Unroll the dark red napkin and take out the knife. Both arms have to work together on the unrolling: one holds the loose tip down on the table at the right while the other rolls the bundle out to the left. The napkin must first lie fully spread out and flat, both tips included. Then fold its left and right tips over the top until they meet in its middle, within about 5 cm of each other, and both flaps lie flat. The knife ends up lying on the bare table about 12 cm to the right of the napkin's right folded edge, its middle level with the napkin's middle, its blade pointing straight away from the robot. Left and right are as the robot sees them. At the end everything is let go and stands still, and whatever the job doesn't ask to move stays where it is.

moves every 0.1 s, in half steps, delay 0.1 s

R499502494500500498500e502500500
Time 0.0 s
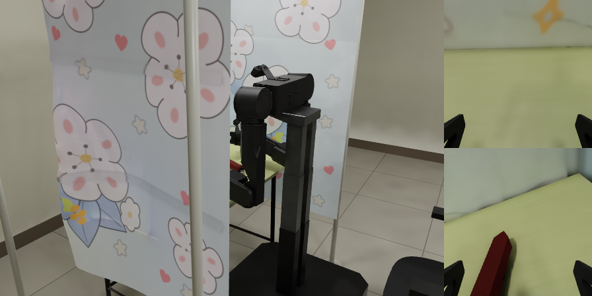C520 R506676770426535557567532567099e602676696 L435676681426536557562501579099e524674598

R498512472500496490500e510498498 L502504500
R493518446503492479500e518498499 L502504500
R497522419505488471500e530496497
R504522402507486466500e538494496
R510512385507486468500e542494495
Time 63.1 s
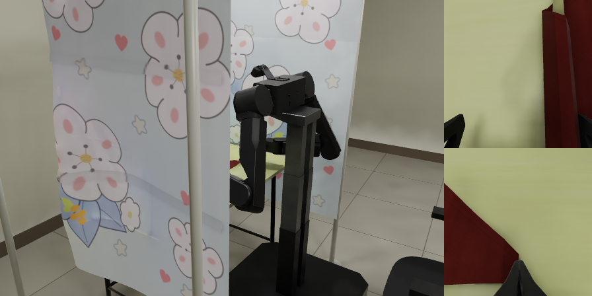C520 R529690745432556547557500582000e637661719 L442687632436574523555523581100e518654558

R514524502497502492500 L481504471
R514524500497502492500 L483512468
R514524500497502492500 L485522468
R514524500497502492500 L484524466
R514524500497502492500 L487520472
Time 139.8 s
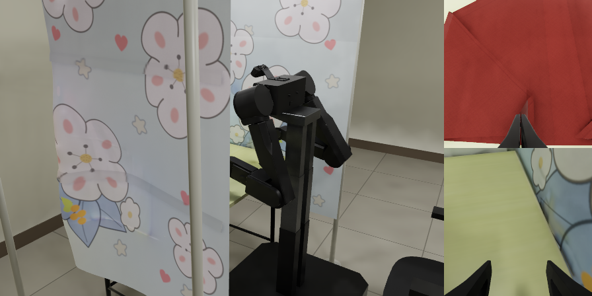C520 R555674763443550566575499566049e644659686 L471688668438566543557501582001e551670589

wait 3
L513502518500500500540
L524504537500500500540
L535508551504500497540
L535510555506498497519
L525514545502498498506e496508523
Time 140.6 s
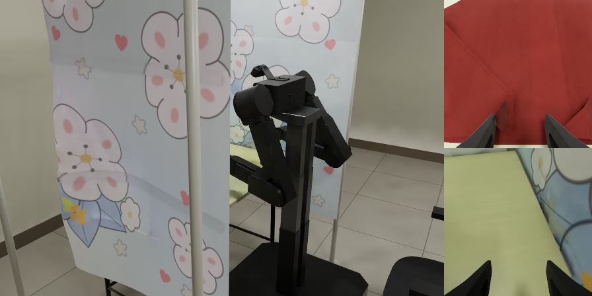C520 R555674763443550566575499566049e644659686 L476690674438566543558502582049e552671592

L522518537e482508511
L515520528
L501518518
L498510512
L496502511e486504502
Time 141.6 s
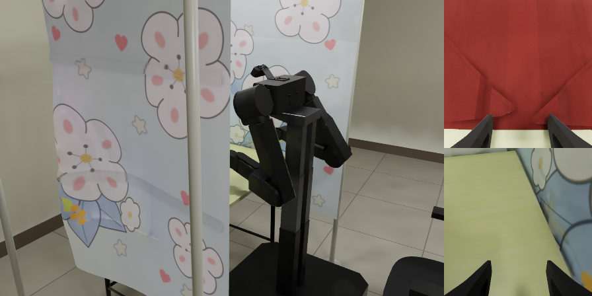C520 R555674763443550566575499566049e644659686 L481685676442571540558501582049e549672594

L468362493510498511500e441514522
L475404498512498510500e454510514
L482448503508500511500
L494482503
L494486503
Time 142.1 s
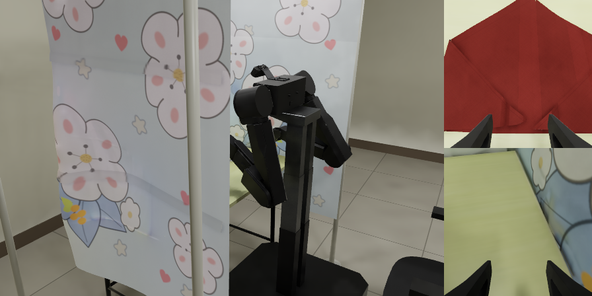C520 R555674763443550566575499566049e644659686 L478669675440568542558501582049e542673596

L495486505
L495486505
L495488505
L494488503
L496492503
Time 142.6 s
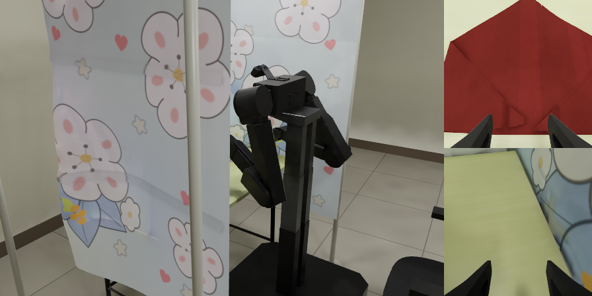C520 R555674763443550566575499566049e644659686 L478668675439567542558501582049e542673596

L498494502
hold
hold
hold
hold
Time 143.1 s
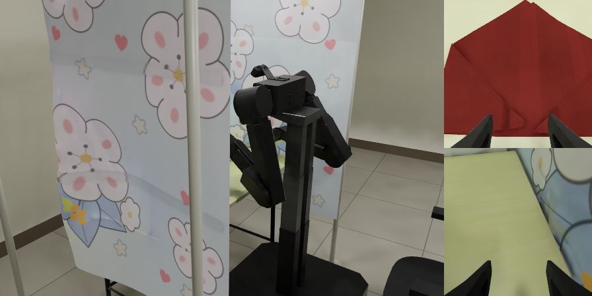C520 R555674763443550566575499566049e644659686 L477667676439567542557501582049e542674596

hold
hold
hold
hold
hold
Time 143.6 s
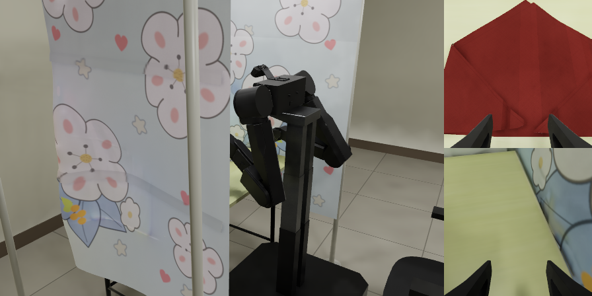C520 R555674763443550566575499566049e644659686 L477667675439567542557501582049e542674596

hold
hold
hold
hold
hold
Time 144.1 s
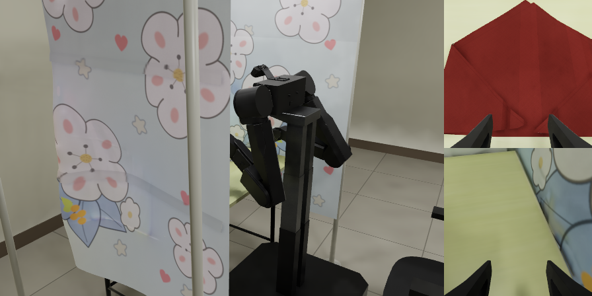C520 R555674763443550566575499566049e644659686 L477667676439567542557501582049e542674596

done
